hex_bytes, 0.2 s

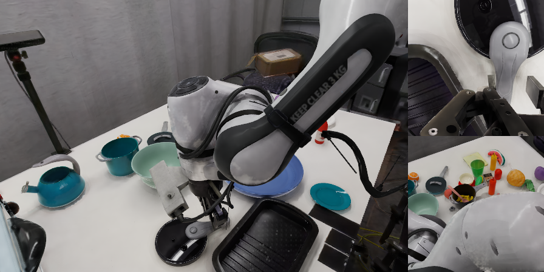R -5 479 381, 7 100 3, -41 0 91, 43. Camera 509, -3 54 84, 100 5 0

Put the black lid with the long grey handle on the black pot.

8007F483380080080081E
